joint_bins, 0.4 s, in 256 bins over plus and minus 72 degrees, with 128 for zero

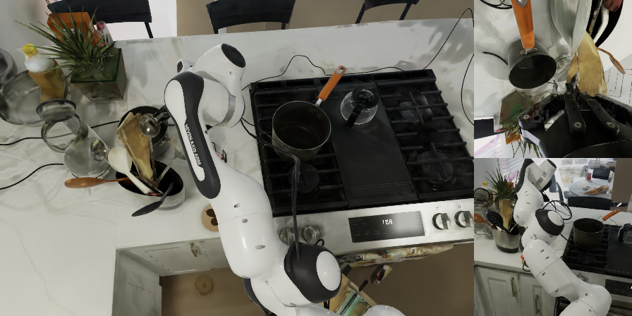R joints -157 -53 103 -58 94 91 -40, 824 -43 265, 47 47 -75, -24 88 40, 9. Camera 298 162 1031, 32 -33 -89, -72 -69 0

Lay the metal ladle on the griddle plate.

125 130 124 139 126 130 129 0
